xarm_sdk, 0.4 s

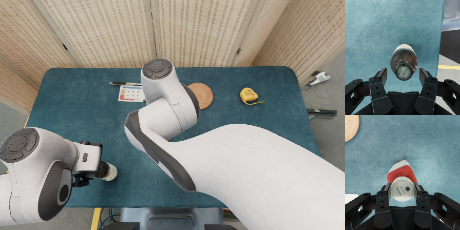R 479 42 186, -1 2 -100, -100 -1 1, 37. L 302 279 195, 1 0 -100, -100 -3 -1, 56. Camera 225 -6 852, 39 2 -92, 2 -100 -1
right.set_servo_cartesian([478.5, 41.6, 185.6, 179.5, 0.9, -89.3])
right.set_gripper_position(374)
left.set_servo_cartesian([302.4, 279.2, 194.9, -179.7, 0.1, -88.5])
left.set_gripper_position(560)

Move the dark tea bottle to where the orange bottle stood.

right.set_servo_cartesian([477.5, 38.2, 185.6, 180.0, 0.3, -90.2])
right.set_gripper_position(664)
left.set_servo_cartesian([298.9, 278.0, 192.3, -180.0, -0.1, -88.6])
left.set_gripper_position(563)
